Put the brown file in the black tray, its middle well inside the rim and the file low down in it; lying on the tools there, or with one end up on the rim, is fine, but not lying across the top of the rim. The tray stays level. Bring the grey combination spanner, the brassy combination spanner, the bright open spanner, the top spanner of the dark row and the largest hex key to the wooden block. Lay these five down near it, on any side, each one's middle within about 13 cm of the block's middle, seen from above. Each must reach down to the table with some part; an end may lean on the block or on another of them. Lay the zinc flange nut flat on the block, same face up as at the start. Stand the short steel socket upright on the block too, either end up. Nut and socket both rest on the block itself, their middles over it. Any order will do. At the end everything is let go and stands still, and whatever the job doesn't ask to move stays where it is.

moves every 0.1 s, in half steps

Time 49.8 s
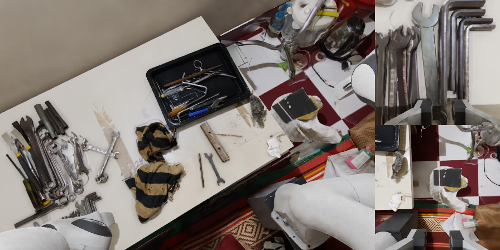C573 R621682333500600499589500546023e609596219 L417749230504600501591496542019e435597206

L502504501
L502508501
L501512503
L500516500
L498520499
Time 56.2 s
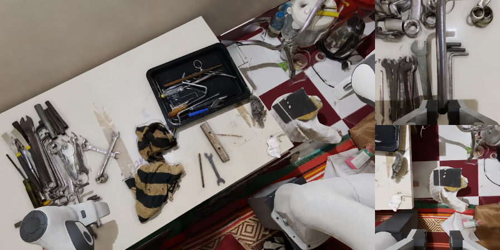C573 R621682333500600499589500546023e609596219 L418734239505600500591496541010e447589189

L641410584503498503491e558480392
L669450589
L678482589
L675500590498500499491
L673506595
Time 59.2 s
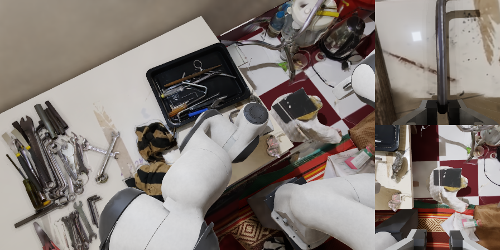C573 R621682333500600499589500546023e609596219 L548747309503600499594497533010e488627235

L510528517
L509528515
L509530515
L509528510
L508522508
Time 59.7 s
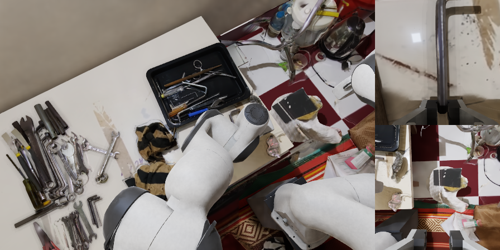C573 R621682333500600499589500546023e609596219 L549749311503600501594497534010e489629236

L505512504
L500502504
L498494504
L497492501
L496494498
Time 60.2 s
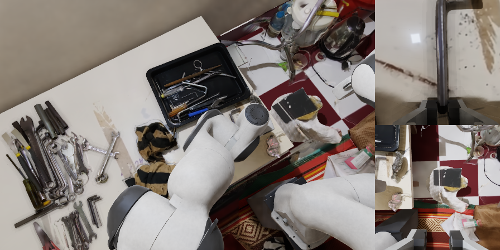C573 R621682333500600499589500546023e609596219 L550751312503600502594496534010e490631236

L498496495
L496496494
L496496494
L496496494
L496496494
L496496494
L496496494
L496496494
L496496494
L496496494
L497496497
hold
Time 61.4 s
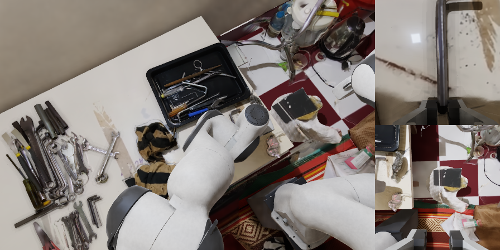C573 R621682333500600499589500546023e609596219 L550750311503600501594497534010e490630236

hold
hold
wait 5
L503502499500502500514
L503502499500502500509
L503502499500502500509
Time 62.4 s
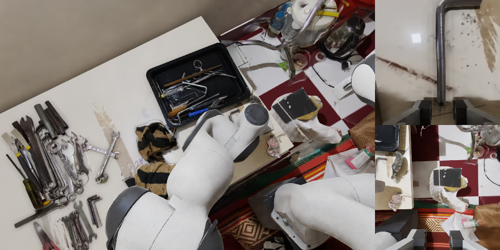C573 R621682333500600499589500546023e609596219 L549750311503600501594497534020e489630236

hold
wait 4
L500496500
L500488500
L500456500
L499424502
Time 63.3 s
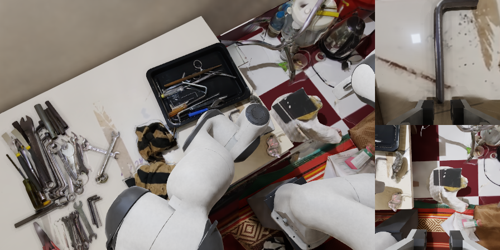C573 R621682333500600499589500546023e609596219 L550748311503600501594497533016e489628235

L494388500
L486364496
L453376489498496499500
L421398481497494497500
L374440470497492497508
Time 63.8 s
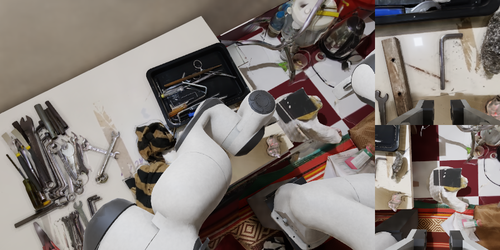C573 R621682333500600499589500546023e609596219 L545728313502600502594498533018e483617229

L338472463496490498508
L312492457496488498505
L301498457500486496500
L297496457502486496500
L296492459504484495500
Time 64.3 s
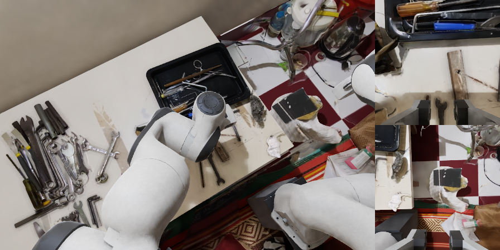C573 R621682333500600499589500546023e609596219 L510727308500600499592500539023e470606223

L300488461503484497500
L304486462504486495500
L305486463505486498500
L307488465506486496500
L308488468505486498500
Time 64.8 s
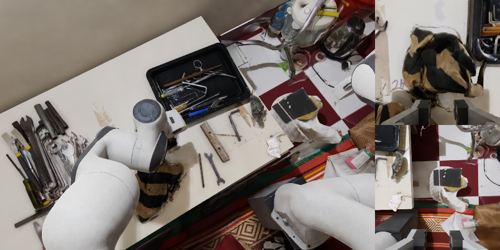C573 R621682333500600499589500546023e609596219 L471727302500600498589501546023e459599215

L307490470505486498500
L308490473505486498500
L309490475507486499500
L308492477507486499500
L309492480507486499500
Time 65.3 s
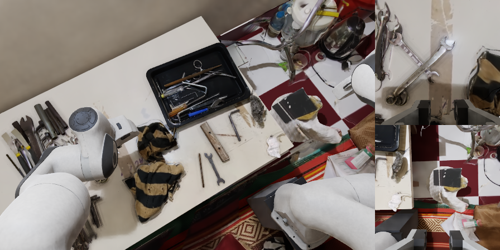C573 R621682333500600499589500546023e609596219 L434726295500600497585502553023e449597211

L309494481507486499500
L307494485507486499500
L311498491506486500500
L314504499504486500500
L342530506503488499500
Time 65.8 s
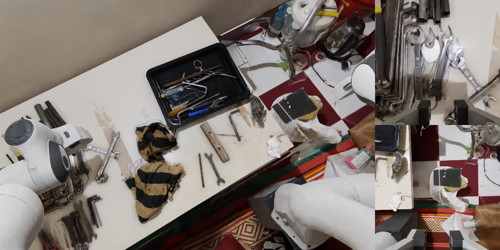C573 R621682333500600499589500546023e609596219 L398725288499600499580501559023e440598210

L368554510503490499500
L413576518501494498500
L445588523
L469574528
L481556531
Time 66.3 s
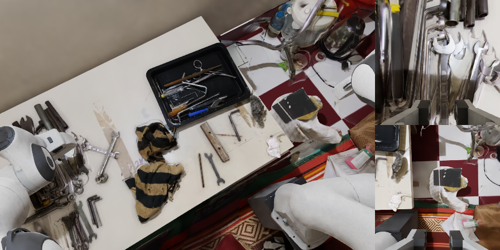C573 R621682333500600499589500546023e609596219 L386735286501600497579501561023e433604216

L483532530506496502500
L485516531506496502500
L486506529506496502500
L487504525506496502500e490512509
L490506524506496500500e490512509
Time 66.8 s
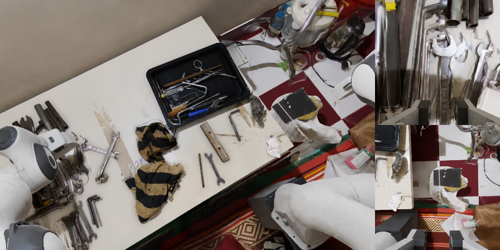C573 R621682333500600499589500546023e609596219 L385738287501600498579501561023e431606219

L489508521506496500500
L488508519504496502500
L490508513
L494506508
L498502504
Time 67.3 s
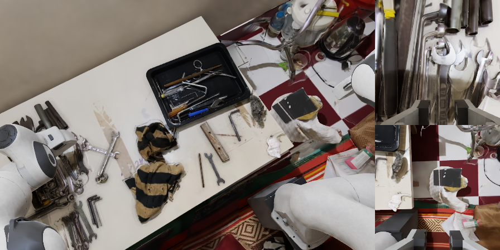C573 R621682333500600499589500546023e609596219 L383739290500600499578500562023e430608220

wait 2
L503496499
L503496499
L503496499
L501496498
L502496496
L502496496
L502496496
L502496496
L502496496
L502496496
L502498496
L502498496
L502498496
L502500496
L503506497
L505512498
L505516498
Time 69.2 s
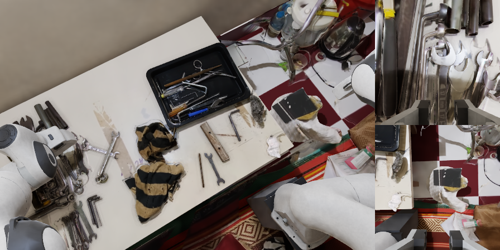C573 R621682333500600499589500546023e609596219 L384739290500600499578500563023e430608220

L506520500
L506524502
L502526505
L500530506
L500534506
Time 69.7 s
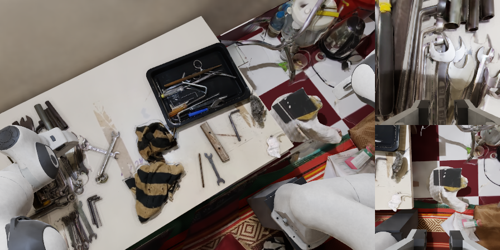C573 R621682333500600499589500546023e609596219 L385740289500600499578500562023e430608220

L497534507
L497534507
L497536507
L496534509
L496534509
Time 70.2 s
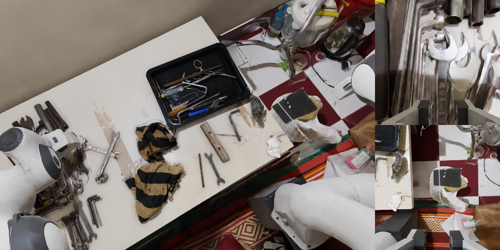C573 R621682333500600499589500546023e609596219 L385744289500600499578500562023e429610222

L494536508
L494534510
L494534510
L493536512
L493534512
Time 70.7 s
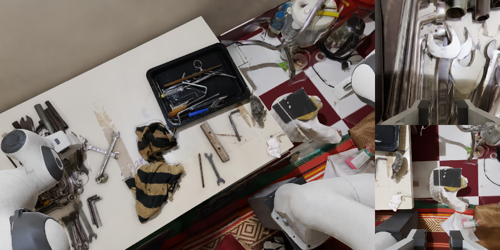C573 R621682333500600499589500546023e609596219 L385747288500600499578500563023e429611223

L492534514
L490532513
L489530515
L489526515
L491524518
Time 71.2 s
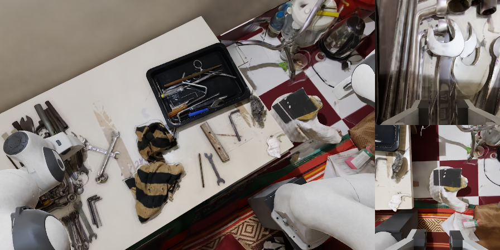C573 R621682333500600499589500546023e609596219 L385749288500600499578501563023e428612224

L491520518
L491520518
L491518516
L491518516
L492518514
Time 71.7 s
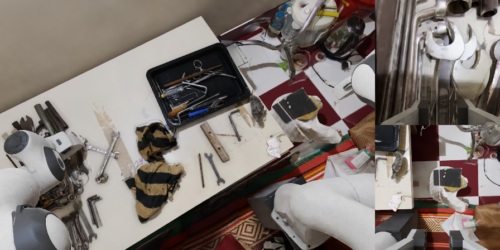C573 R621682333500600499589500546023e609596219 L385750289500600499578500563023e428613225

L494514510
L495508507
L497502501
hold
L500500500
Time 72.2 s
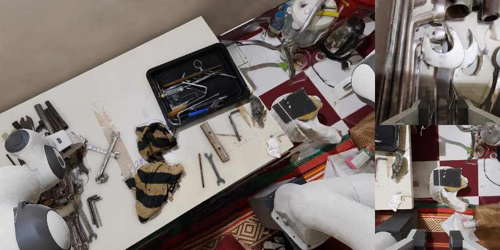C573 R621682333500600499589500546023e609596219 L384751291500600500578500563023e427615226

hold
hold
hold
hold
L499500497
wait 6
L499500497500498500477
L499500497500498500477
L500500496500498500488
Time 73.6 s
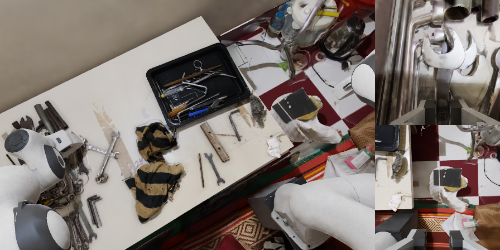C573 R621682333500600499589500546023e609596219 L384751291500600500578500563013e427615226

L500500496500500500488
L500500496500500500488
L500500496
L500500496
L500500496
L500500496
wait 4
L502494496
L502486496
L502454496
L502422496
L507380499
L515346500
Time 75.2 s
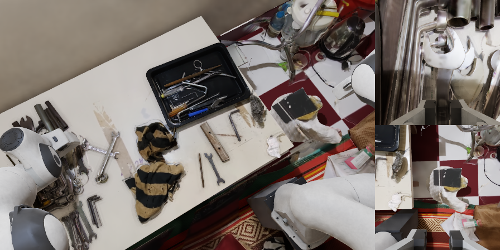C573 R621682333500600499589500546023e609596219 L383745291501600500577499563013e428612224

L549348503
L581366503499504502490
L631408509498506504490
L670442514498506504490
L697466521498506504490
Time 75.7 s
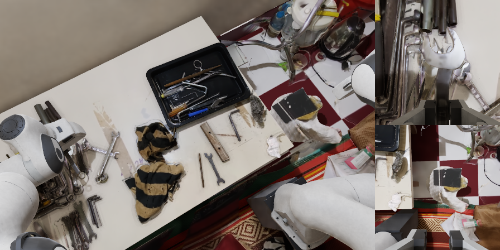C573 R621682333500600499589500546023e609596219 L398729294502600500579499561013e437602215

L709476524498506504490
L706476525500504504490
L702474525504504506490
L697472527505504504490
L695472526507504505490
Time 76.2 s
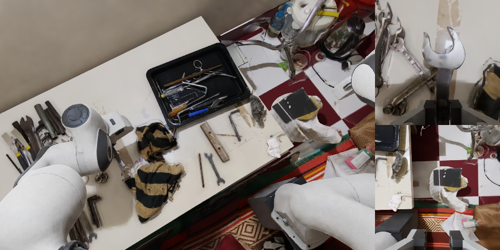C573 R621682333500600499589500546023e609596219 L436729300502600497582499557013e449600216

L692472527507504505490
L692474527506504507490
L692476532505504504490
L692476538505504504490
L692480543505504504490
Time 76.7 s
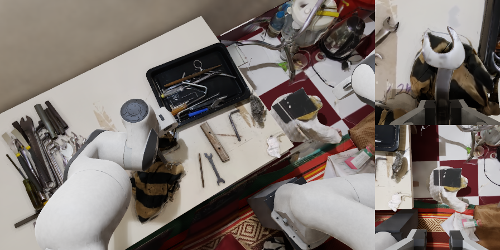C573 R621682333500600499589500546023e609596219 L472728304502600499585499553013e459601217

L693486547502504505490
L694490548500504504490
L696492551500504504490
L697496551500504504490
L697498553502504505490
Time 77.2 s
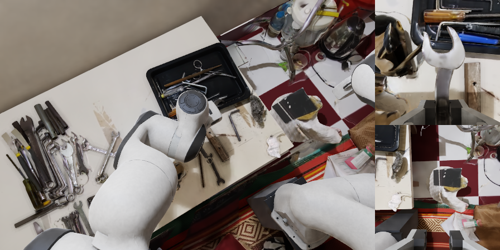C573 R621682333500600499589500546023e609596219 L507727310502600499587499550013e470606223

L683510550502504505490
L668520548
L630542541
L596558535502500505490
L557574530
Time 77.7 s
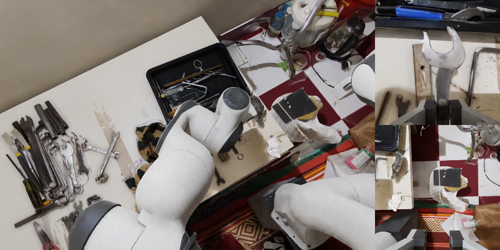C573 R621682333500600499589500546023e609596219 L532734314502600498588499547013e480617231

L533582525
L521578522
L519574521506498502490
L520556519507498503490
L520540519507500503490
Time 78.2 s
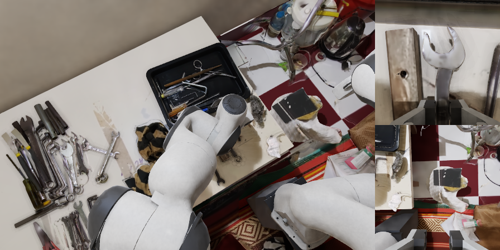C573 R621682333500600499589500546023e609596219 L533751315501600496588501547013e483627237

L520518519509500504490
L521502517509500504490
L521490517509500504490
L520484515509500504490
L520486515509500504490
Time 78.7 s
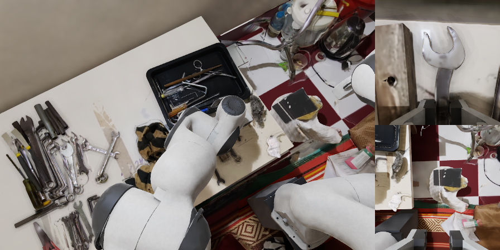C573 R621682333500600499589500546023e609596219 L533753315501600496588500547013e484630239

L519486512509500504490
L518488509507500503490
L513492505
L506496502
hold
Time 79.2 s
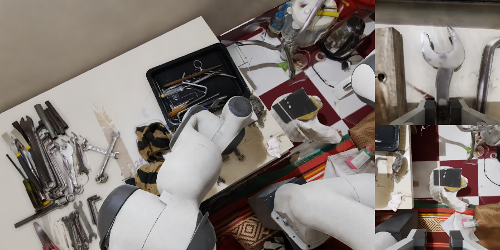C573 R621682333500600499589500546023e609596219 L537752317500600500588500547013e486630238

L493500501
L494500500
hold
hold
hold
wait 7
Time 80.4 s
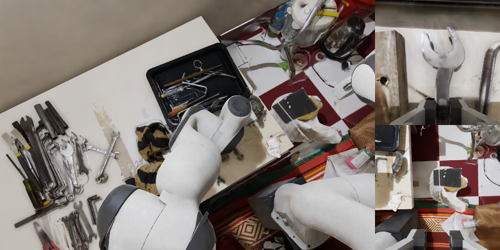C573 R621682333500600499589500546023e609596219 L536752317500600500588500548013e486630238

hold
hold
hold
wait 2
L500498500500500500514
L500498500500500500510
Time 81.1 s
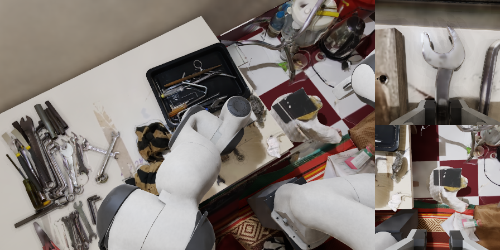C573 R621682333500600499589500546023e609596219 L536752317500600500588500548018e486630238

L500498500500500500509
hold
hold
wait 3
L498492499
L498486499
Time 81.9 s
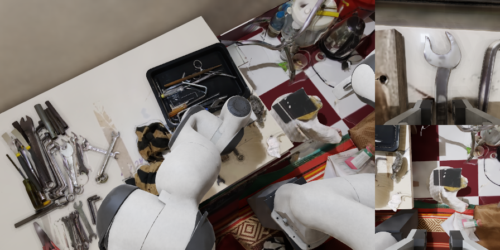C573 R621682333500600499589500546023e609596219 L536752317500600500588500548019e485629237

L498454499
L497426497
L492390492
L484366487497502503500
L455376477495508502500
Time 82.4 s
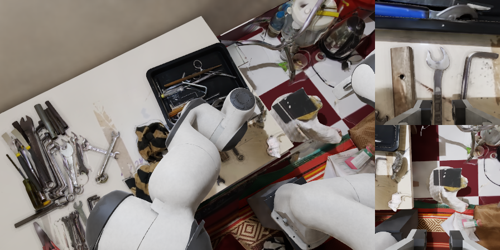C573 R621682333500600499589500546023e609596219 L536737319500600502588499547019e483622234

L427396468496512500500
L382436456494520500507
L347470445494526500507
L322492437494532500500
L312500435496536498500
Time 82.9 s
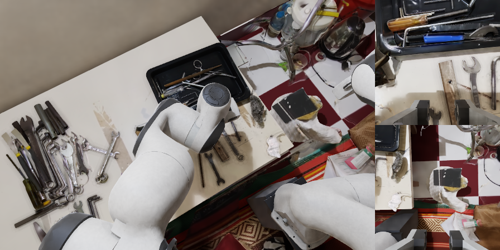C573 R621682333500600499589500546023e609596219 L512727314498600500595501532025e472609226

L311498433497536497500
L315494434500538496500
L319490436500538496500
L321488437502538496500
L324490440502538496500
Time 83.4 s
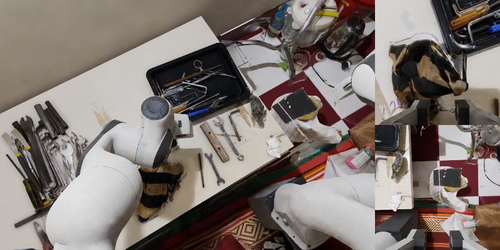C573 R621682333500600499589500546023e609596219 L475727304499600499600501507025e458601217

L325490443502538496500
L323490446502538496500
L324492449502538496500
L327496452503536497500
L332500456503534499500
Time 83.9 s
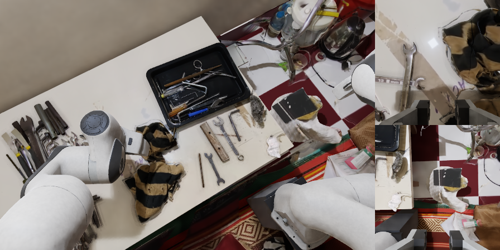C573 R621682333500600499589500546023e609596219 L440727294499600499598500482025e448597211

L359524465503530499500
L385544474503524499500
L429564488503516499500
L461582499501510498500
L484574508501506498500
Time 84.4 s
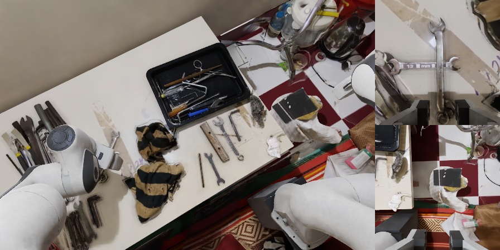C573 R621682333500600499589500546023e609596219 L423734288500600500595500470025e442598211

L492560514
L493538517
L490522520
L487512521
L487508521
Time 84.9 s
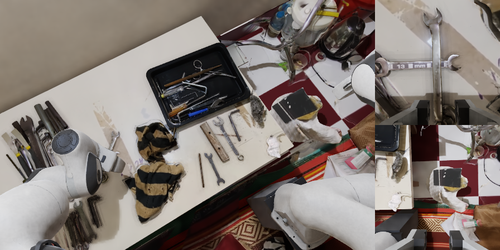C573 R621682333500600499589500546023e609596219 L423739287501600500595499469025e440601215

L487508521
L487510521
L488510519
L492510514
L499508508
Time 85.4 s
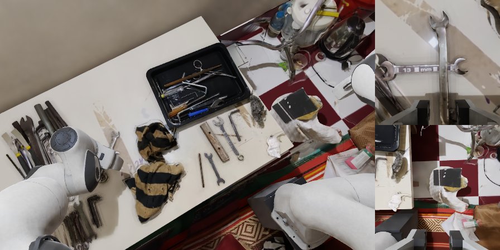C573 R621682333500600499589500546023e609596219 L421740289500600500595500469025e439602216

L503506503
L502500501
hold
L499496497
L499496497
L502496496
L502496496
L502496496
L502496496
L502496496
L502496496
L502496496
L502496496
L502496496
L502496496
